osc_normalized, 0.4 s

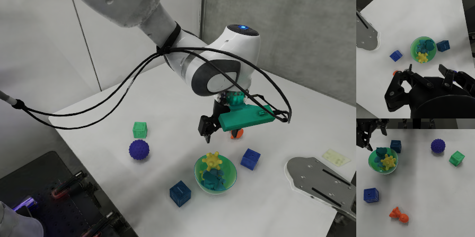R 585 -187 222, 0 0 -100, -86 51 0, 87. Camera 177 -398 722, 52 51 -68, 70 -72 0

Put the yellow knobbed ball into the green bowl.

[-0.001, -0.002, -0.001, 0.000, 0.000, 0.000, -0.99]
